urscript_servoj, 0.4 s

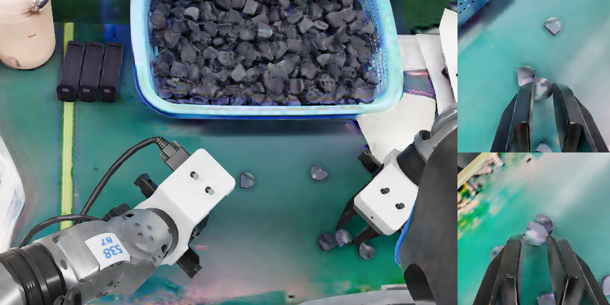R joints -43 -54 53 -9 7 -3 75, 158 -75 32, -40 45 -80, 76 65 -2, 17. L joints -22 84 -52 -43 -63 25 18, 187 99 30, 43 -50 -75, -75 -66 1, 15. Camera -4 201 718, 34 -19 -92, -6 -98 18
servoj([-0.7587, -0.9366, 0.9204, -0.1495, 0.1235, -0.0523, 1.3091]) # right
rq_move(201) # right
servoj([-0.3806, 1.4671, -0.9107, -0.7539, -1.0930, 0.4287, 0.3071]) # left
rq_move(208) # left

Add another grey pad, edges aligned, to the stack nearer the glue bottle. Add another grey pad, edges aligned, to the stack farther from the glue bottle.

servoj([-0.8779, -0.9086, 1.0092, -0.0311, 0.1512, -0.1603, 1.3345]) # right
rq_move(220) # right
servoj([-0.3040, 1.4374, -0.8954, -0.8236, -1.2253, 0.3811, 0.6004]) # left
rq_move(219) # left
